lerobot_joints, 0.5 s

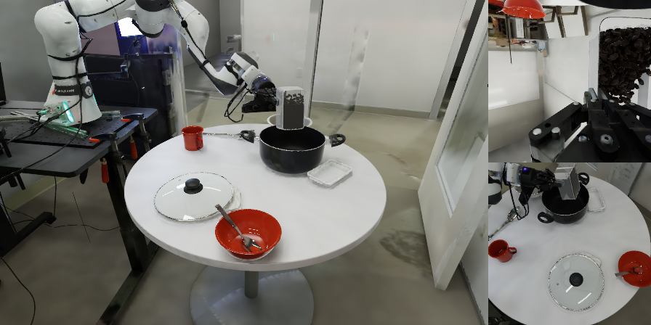R joints 49 73 -44 -76 -54 119 130, 770 20 246, 44 -89 -6, 90 45 -2, 3. Camera 838 -971 549, -16 86 -48, 98 19 0
{"j1.pos": 49.2, "j2.pos": 73.4, "j3.pos": -44.0, "j4.pos": -76.3, "j5.pos": -54.1, "j6.pos": 119.0, "j7.pos": 130.3, "grip.pos": 3}

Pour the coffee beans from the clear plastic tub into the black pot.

{"j1.pos": 49.5, "j2.pos": 81.1, "j3.pos": -45.4, "j4.pos": -68.9, "j5.pos": -54.6, "j6.pos": 112.1, "j7.pos": 130.5, "grip.pos": 0}
